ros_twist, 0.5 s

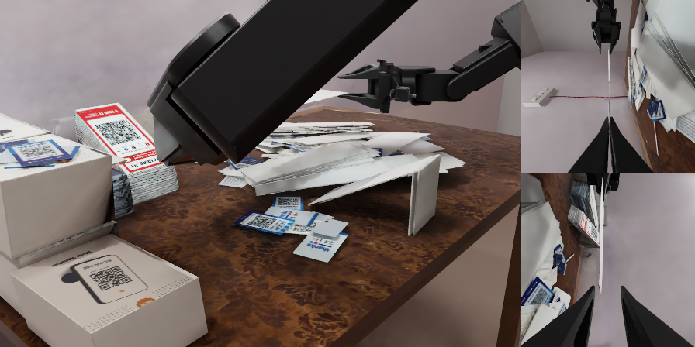R 458 -120 174, 61 79 2, -2 -1 100, 34. L 478 142 162, 22 -97 1, 0 -1 -100, 1. Camera -189 734 358, 68 -65 -33, -69 -72 -1

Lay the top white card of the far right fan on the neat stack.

right_twist: {linear: {x: 0.031, y: -0.141, z: -0.024}, angular: {x: 0.43, y: 0.63, z: -0.54}}
right_gripper: {position: 0.100}
left_twist: {linear: {x: 0.009, y: 0.113, z: 0.017}, angular: {x: 0.01, y: -0.01, z: 0.65}}
left_gripper: {position: 0.000}
